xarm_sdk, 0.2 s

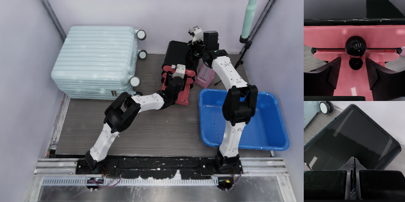R 552 -168 208, 74 44 -50, 50 -87 -2, 0. L 461 -108 105, 94 -23 -25, -24 -97 -2, 55. Camera -172 15 956, 50 2 -87, 0 -100 -2
right.set_servo_cartesian([552.5, -167.8, 208.3, -177.8, -59.7, 28.1])
right.set_gripper_position(0)
left.set_servo_cartesian([460.7, -108.2, 105.3, -174.9, -75.3, -19.1])
left.set_gripper_position(528)

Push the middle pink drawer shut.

right.set_servo_cartesian([539.8, -169.7, 181.3, -175.5, -55.3, 26.0])
left.set_servo_cartesian([467.2, -117.3, 101.2, -173.2, -73.9, -22.2])
left.set_gripper_position(527)
